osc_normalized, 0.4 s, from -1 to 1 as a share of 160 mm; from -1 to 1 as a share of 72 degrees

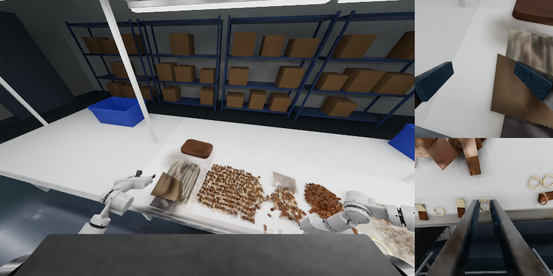R 211 -539 34, 1 0 -100, -27 -96 -1, 16. L 509 416 129, 73 2 -69, 0 -100 -3, 94. Base. Camera 59 1 830, 78 0 -63, 0 -100 0

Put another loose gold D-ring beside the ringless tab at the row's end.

[-0.098, 0.083, -0.107, 0.000, 0.005, -0.058, 0.79, 0.000, 0.000, 0.000, 0.000, 0.000, 0.000, -1.00, 0.000, 0.000, 0.000]
